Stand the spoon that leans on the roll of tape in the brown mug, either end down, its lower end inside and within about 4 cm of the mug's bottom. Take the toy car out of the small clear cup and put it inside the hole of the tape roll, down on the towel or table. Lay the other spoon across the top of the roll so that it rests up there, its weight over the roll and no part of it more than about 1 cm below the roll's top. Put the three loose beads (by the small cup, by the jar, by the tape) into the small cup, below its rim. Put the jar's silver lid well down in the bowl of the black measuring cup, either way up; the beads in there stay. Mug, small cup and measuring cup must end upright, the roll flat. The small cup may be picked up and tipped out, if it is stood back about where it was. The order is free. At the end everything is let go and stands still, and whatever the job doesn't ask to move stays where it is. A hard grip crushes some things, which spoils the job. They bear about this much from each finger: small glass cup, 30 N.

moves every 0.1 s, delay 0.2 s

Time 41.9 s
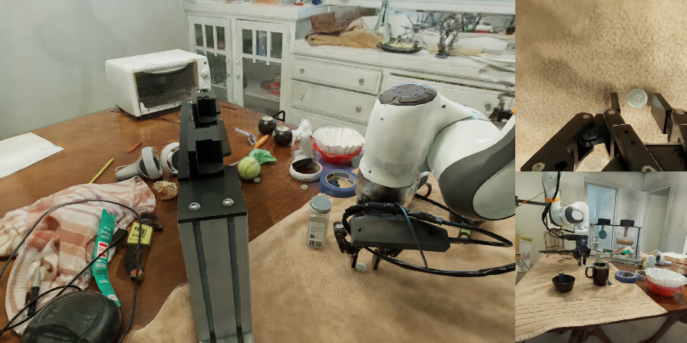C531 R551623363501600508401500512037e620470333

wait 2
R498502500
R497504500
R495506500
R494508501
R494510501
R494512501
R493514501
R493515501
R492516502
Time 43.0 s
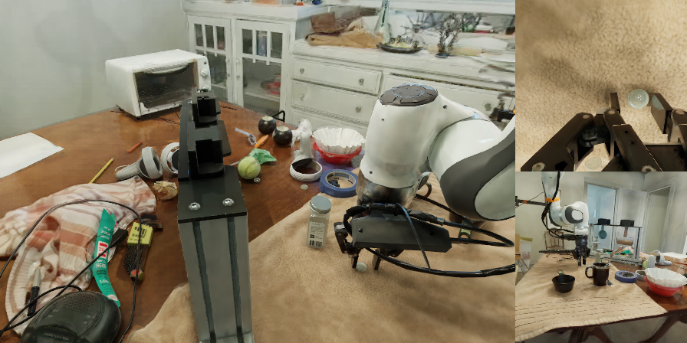C531 R552623363501600508401500511037e620469333

R491516503
R490516503
R490517503
R491519502
R491521502
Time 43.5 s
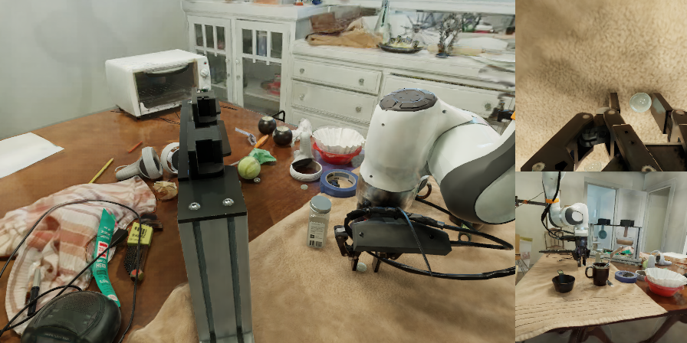C531 R552625363501600509400500510037e619470334

R500500500500500500500
hold
hold
hold
hold
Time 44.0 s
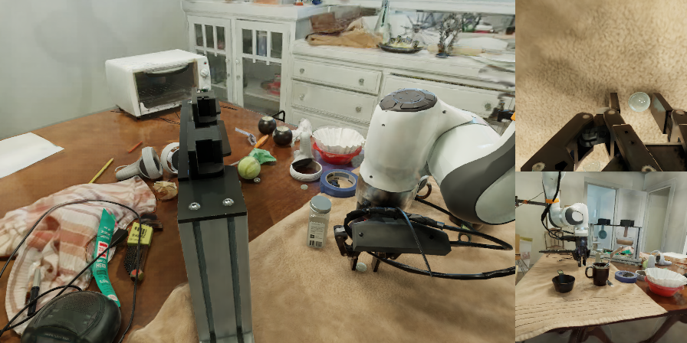C531 R552625363501600509400500510037e619470334

R500499500
R500499500500500500462
R500499500500500500462
R501498500500500500465
R502498499500500499475
R502499499499500499480
R501499499499500499480
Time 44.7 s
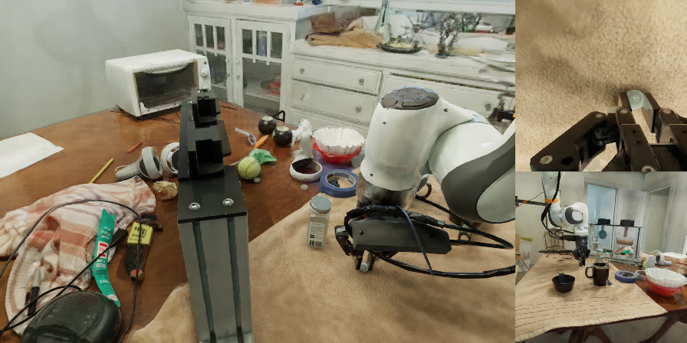C531 R551624363500600509400499510019e620470334

R501499499499500499480
R502499499
R502499499
R502499499
R502499500
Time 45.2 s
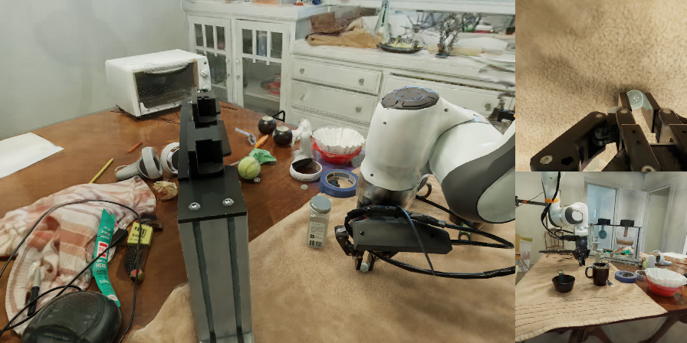C531 R551624363500600509400499509019e620470333

R502477499500502499490
R502455498500503500490
R509446510500504500490
R518445522501505501490
R527459533501505501490
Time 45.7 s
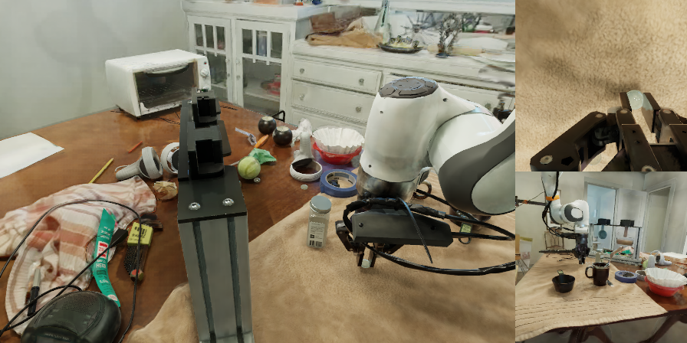C531 R551619363501600507401500512019e623468331

R531474538500506500490
R532486539500506500490
R522494529500504500490
R520496529499504500490
R520494530499504500490
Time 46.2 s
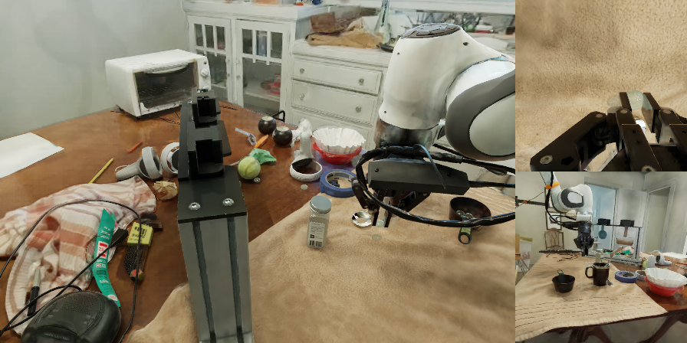C531 R560605375501600508402500518019e635463324

R522492536499505500490
R517492530500504500490
R515494530500503500490
R513497528500503500490
R512498528500503500490
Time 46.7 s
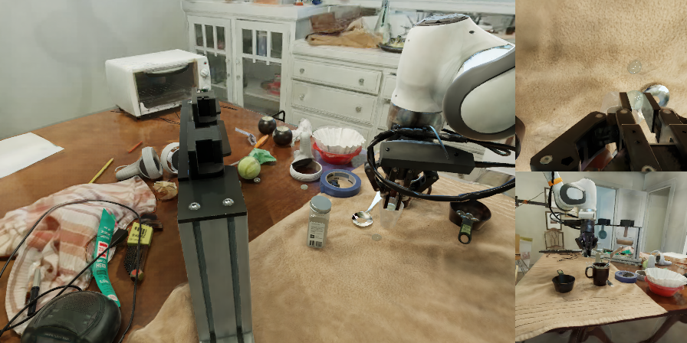C531 R569603385501600507403500523019e638462325

R511499527500503500490
R506500522
R501505515
R497509510
R496512508
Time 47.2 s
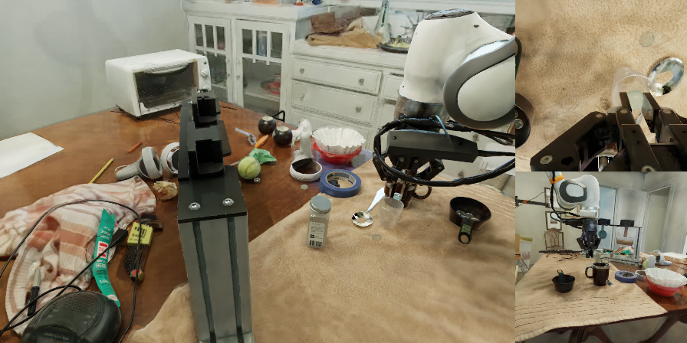C531 R574602392501600507403499526019e639462326

R495513508
R495515508
R494516508
R494515509
R493514509
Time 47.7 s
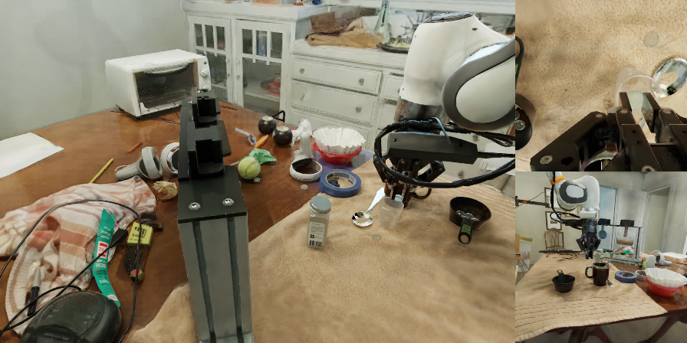C531 R575604392502600506404501526019e639462327

R493513509
R493512509
R493510510
R493509510
R493508510
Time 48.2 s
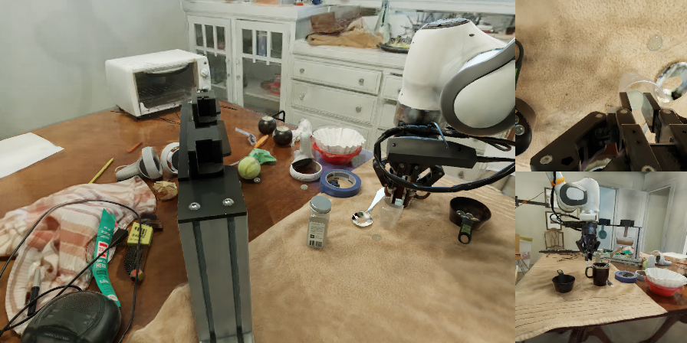C531 R575606391503600505403501526019e638463328

R493508510
R493508510
R494508509
R495506507
R496503504
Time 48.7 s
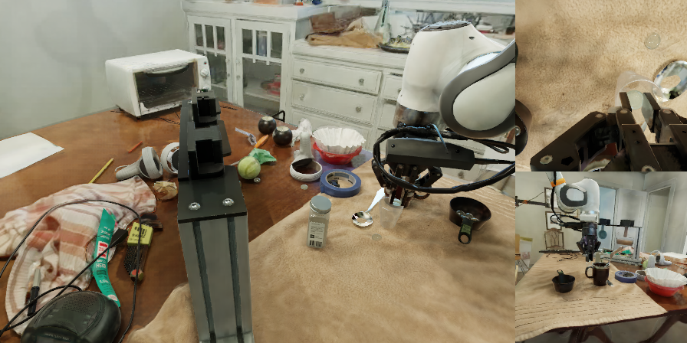C531 R575607392501600506403500526019e637463329

R496500502
R498498500
R500498499
R501498499
R502498499
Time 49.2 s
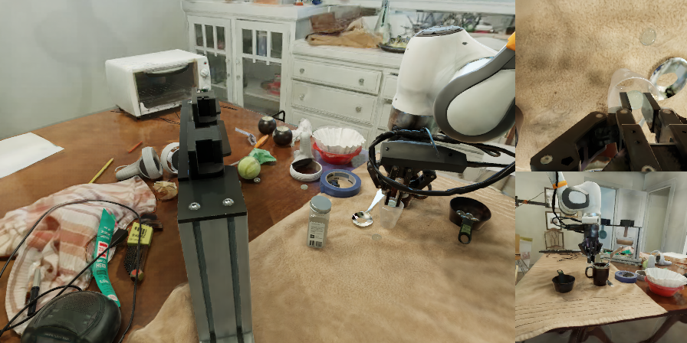C531 R573608394501600507404500526019e635464331

R502498499
R502498499
R502498499
R502498499
R502498499
R502498499
R502498499
R502498499
R502499498
R502499498
R502500498
R502500498
R502500498
R502500498
hold
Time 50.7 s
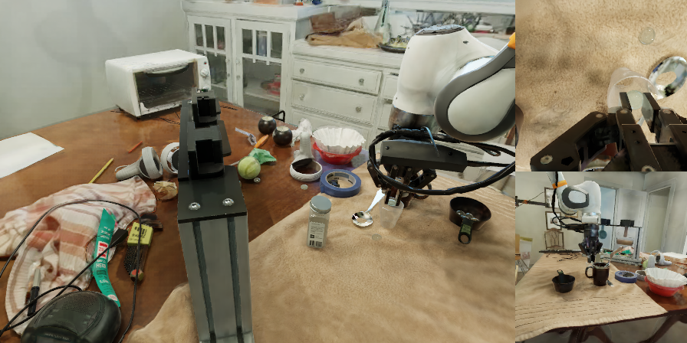C531 R573608394501600507404499527019e635464331

hold
hold
hold
hold
R499500501499500500514
R499500501499500500505
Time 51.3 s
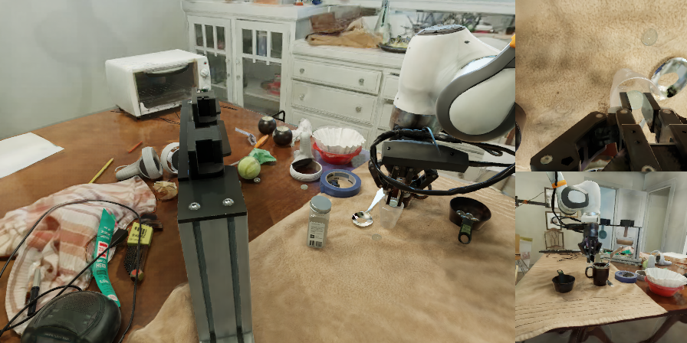C531 R574608394502600507404500527019e636464331

R499500501500500500505
hold
hold
hold
hold
